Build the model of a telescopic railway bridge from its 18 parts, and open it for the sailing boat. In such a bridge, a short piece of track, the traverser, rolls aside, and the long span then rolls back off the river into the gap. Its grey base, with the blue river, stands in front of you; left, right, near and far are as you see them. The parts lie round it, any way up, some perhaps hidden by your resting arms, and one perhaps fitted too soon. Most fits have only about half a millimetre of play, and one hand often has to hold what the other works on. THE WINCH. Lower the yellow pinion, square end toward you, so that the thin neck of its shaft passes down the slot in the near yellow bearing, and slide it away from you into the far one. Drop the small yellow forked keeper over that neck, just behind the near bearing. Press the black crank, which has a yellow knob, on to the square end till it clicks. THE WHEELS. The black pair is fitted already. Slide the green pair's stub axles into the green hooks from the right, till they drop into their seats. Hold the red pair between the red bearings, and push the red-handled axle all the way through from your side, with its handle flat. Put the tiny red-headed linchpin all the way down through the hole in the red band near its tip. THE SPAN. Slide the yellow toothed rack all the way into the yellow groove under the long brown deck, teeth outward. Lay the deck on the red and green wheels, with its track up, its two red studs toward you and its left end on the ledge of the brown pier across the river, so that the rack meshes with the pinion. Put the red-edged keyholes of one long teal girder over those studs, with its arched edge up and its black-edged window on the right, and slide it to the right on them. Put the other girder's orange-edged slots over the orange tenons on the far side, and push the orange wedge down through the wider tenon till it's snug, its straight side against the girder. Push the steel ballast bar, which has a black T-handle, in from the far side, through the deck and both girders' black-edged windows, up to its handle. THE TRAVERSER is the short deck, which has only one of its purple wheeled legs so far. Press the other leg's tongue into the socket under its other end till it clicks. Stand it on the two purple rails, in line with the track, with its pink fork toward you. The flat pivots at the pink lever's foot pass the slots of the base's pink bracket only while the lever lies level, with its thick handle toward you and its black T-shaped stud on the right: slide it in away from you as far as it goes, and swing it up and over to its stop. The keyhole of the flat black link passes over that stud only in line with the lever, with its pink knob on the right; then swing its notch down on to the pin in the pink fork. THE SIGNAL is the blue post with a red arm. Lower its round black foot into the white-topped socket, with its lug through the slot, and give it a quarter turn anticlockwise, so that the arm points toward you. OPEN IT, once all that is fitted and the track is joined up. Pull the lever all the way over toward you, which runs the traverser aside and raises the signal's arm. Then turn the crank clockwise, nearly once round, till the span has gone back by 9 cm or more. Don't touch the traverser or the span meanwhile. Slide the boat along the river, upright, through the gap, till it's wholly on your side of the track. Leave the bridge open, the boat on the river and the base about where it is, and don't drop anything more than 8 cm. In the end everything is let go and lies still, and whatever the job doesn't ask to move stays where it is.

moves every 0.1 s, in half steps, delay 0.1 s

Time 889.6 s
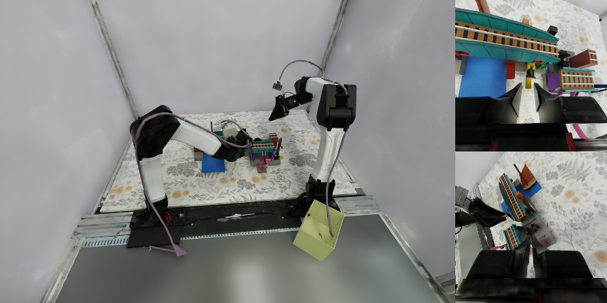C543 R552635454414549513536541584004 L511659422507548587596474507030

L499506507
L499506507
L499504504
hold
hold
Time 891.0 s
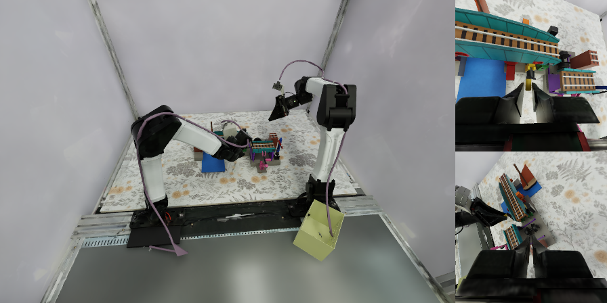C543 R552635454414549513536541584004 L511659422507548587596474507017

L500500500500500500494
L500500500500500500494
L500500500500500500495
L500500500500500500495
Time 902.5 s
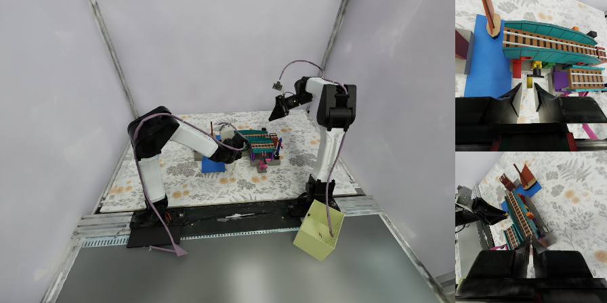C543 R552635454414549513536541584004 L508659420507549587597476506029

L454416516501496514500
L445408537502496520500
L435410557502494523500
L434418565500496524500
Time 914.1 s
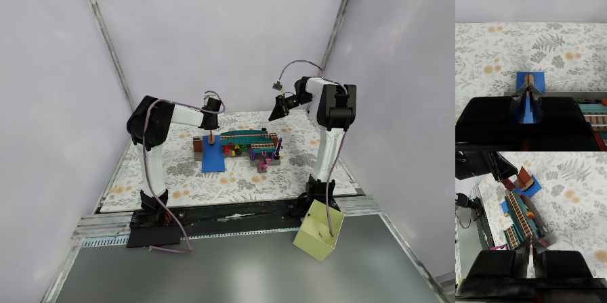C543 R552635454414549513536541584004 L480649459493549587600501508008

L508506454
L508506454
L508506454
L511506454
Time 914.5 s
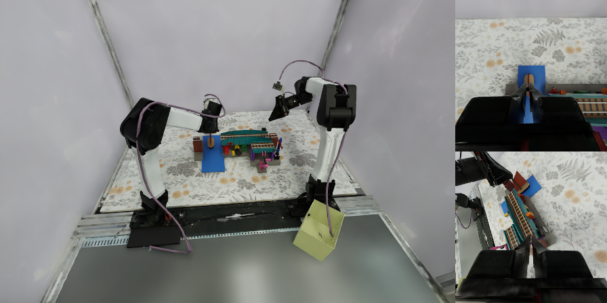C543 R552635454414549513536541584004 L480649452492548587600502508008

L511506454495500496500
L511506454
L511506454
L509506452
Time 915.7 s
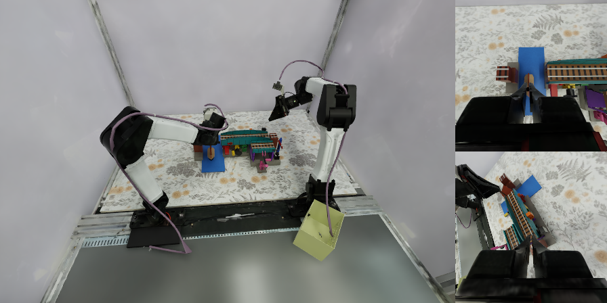C543 R552635454414549513536541584004 L481649431492549587600503507008

L508506454
L508506457
L506506468
L505506473
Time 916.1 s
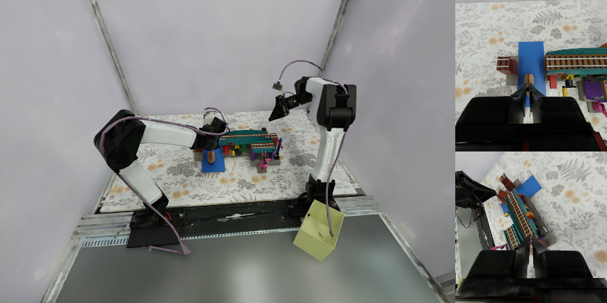C543 R552635454414549513536541584004 L482649424492549587600503507008

L505506475
L508506475
L508506475
L507506482
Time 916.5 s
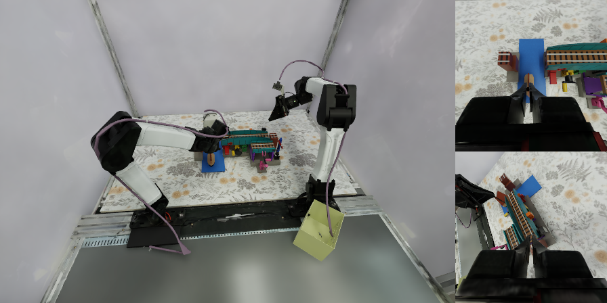C543 R552635454414549513536541584004 L482649421492549587600503508008

L507506482
L507506482
L508506481
L507506485
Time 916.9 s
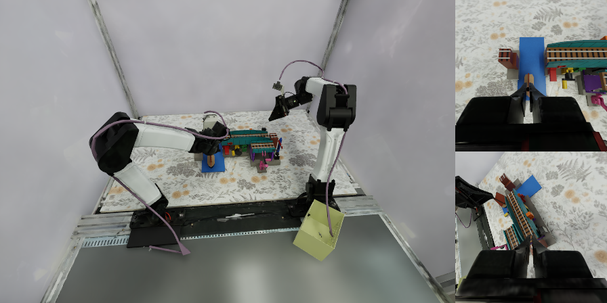C543 R552635454414549513536541584004 L482649419492549587600502508008

L508506491
L507506495
L508506497
L508506497
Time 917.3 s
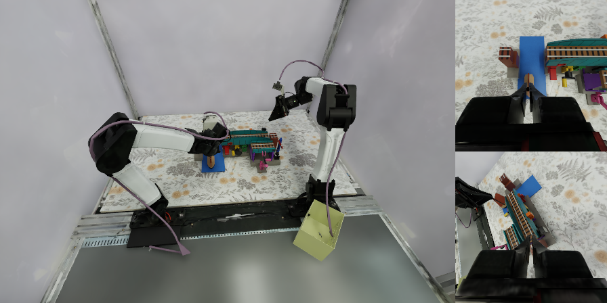C543 R552635454414549513536541584004 L482649418491549587600502509008

L508504497
L508504497
L508504497
L508504497
L504500498498502499500
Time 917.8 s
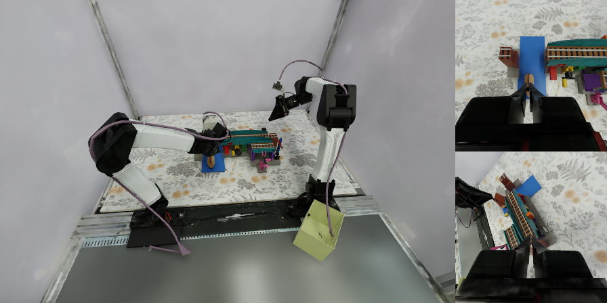C543 R552635454414549513536541584004 L482649418491548587600502509008

L497498500500500500500
L497496500
L497496500
hold
hold
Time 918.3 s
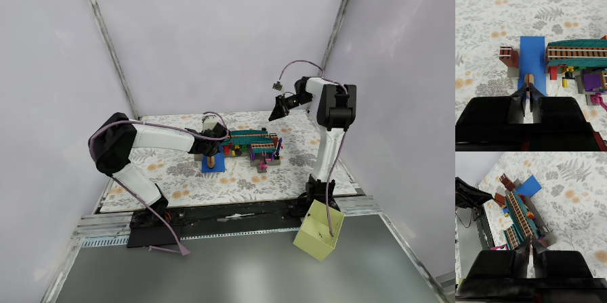C543 R552635454414549513536541584004 L482649418491549587600502510008

hold
hold
L499498502502500501526
L500498503502500501526
L500496503503498500522
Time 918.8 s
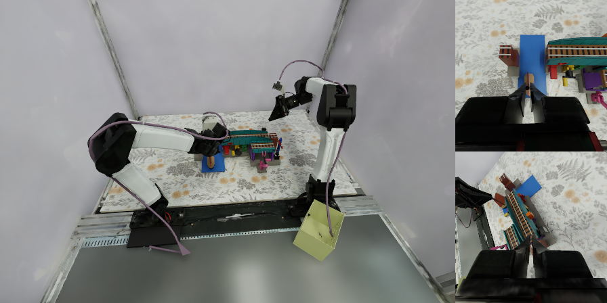C543 R552635454414549513536541584004 L481650417491551586600503508031

L505488510505498497500
L505486512507498495500
L505486512507498495500
L507486511507498495500
L508486509507498495500
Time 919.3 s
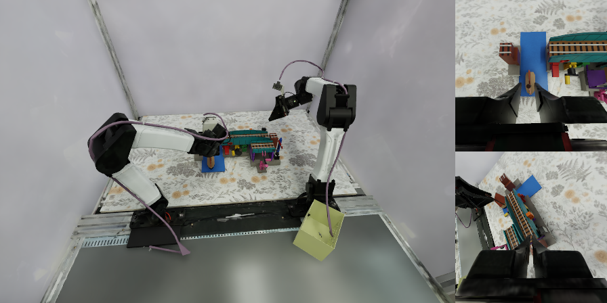C543 R552635454414549513536541584004 L481650417491551586600503508033

L505488510505498497500
L502490507
L500492506
L500492506
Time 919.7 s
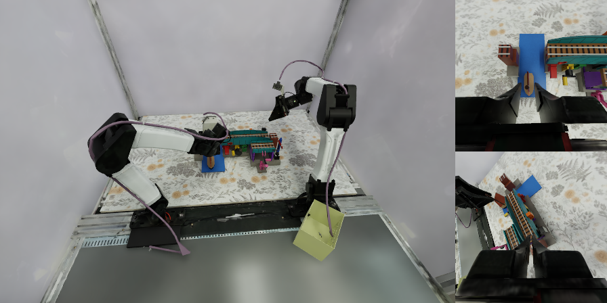C543 R552635454414549513536541584004 L482650417492550586600502508033

L499494504
L500494503
L502496501
L502496501
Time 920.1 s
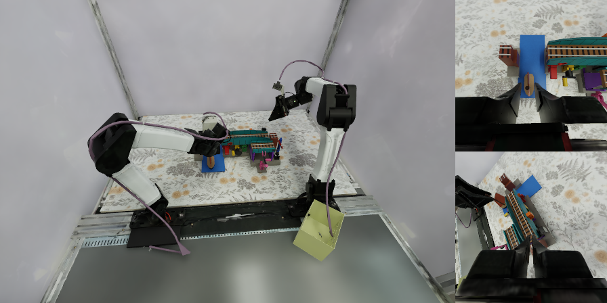C543 R552635454414549513536541584004 L482649418491549587600502509033

hold
hold
hold
hold
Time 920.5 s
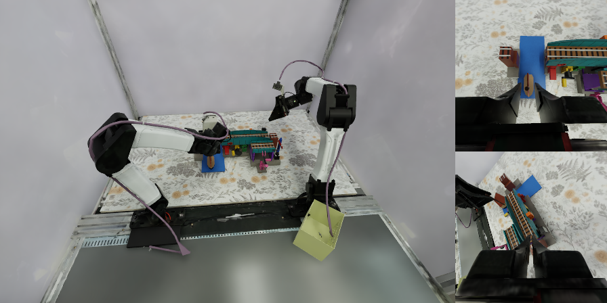C543 R552635454414549513536541584004 L482649418491549587600501509033

hold
R503494500500500500509 L500494494
R504488498500500500509 L501486490
R510472495500500500539 L498470480
R514454493500500500533 L496456470
R519440493503500500539 L493444465499498502515
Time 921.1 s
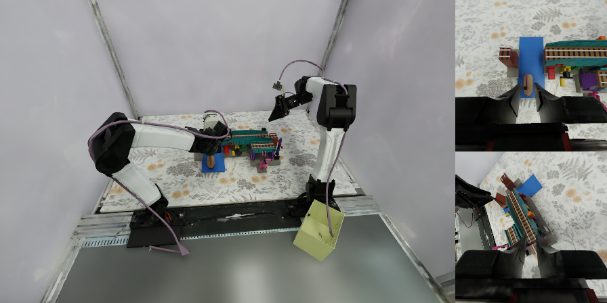C543 R553633453414549513536542583044 L483646417492549587600503508033

R522438490503500500517 L489434464500496500515
R516454487500500500511 L485444466500496500523
R510470488 L479460469497494503513
R505480491 L478474473497494503509
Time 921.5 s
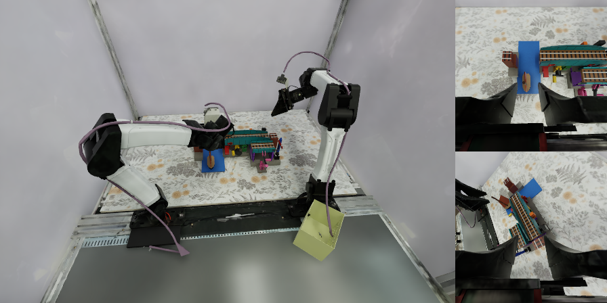C543 R556626453414549514537542583060 L485636413493547588600501507059

R502484494 L479478479497494503500
R504484498 L482480482
R504486501506498500500 L483482483
R504488501506498500500 L485480484
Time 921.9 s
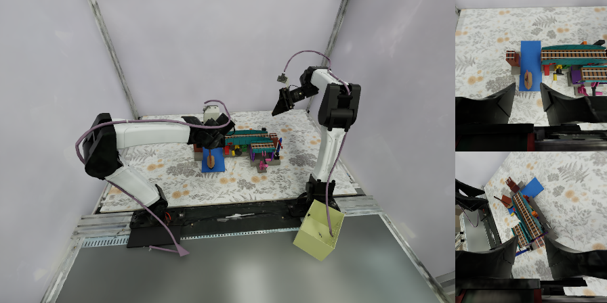C543 R556625451414549513537543582060 L484633411491548587600503508059

R503488503507498501500 L486480485
R503490503506498500500 L486480485
R503490503506498500500 L486482488
R503490503 L487488491
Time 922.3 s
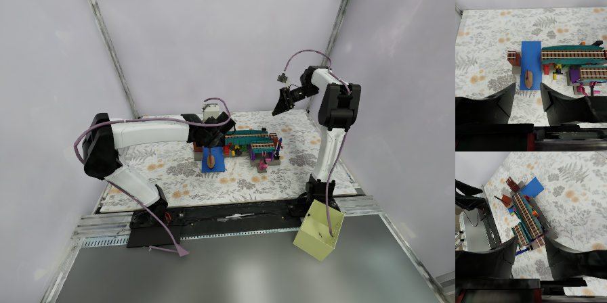C543 R556624452414549513536542583060 L484631410491548587600503508059

R502496501 L487492491
L488494492
L490494494
L490492494
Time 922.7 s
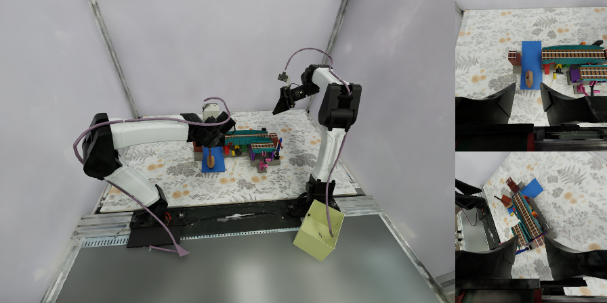C543 R556624452414549513536540584060 L483631410490549587600504509059

L491494495
L493496496
hold
hold
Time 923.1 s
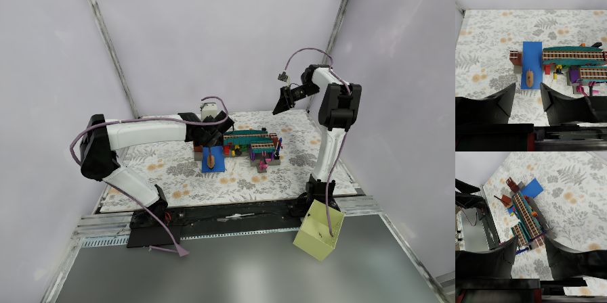C543 R556624452414549513536540584060 L482630409490548587599502510059

hold
hold
hold
hold
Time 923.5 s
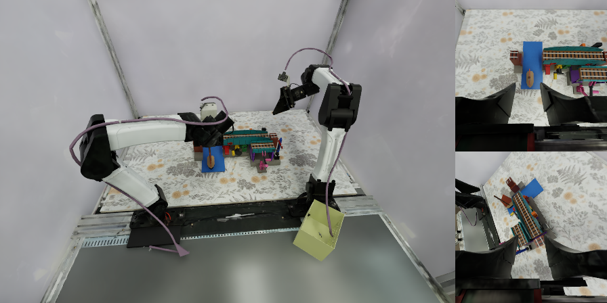C543 R556624452414549513536540584060 L482630409490548587599502510059

hold
hold
hold
hold
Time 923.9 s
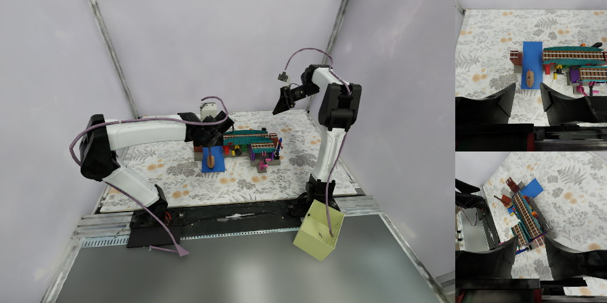C543 R556624452414549513536540584060 L482630409490548587599502510059

hold
hold
hold
hold
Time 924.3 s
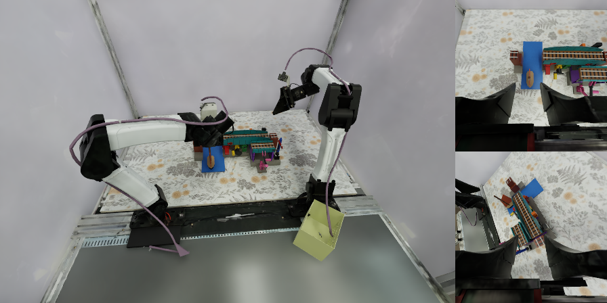C543 R556624452414549513536540584060 L482630409490548587599502510059

done
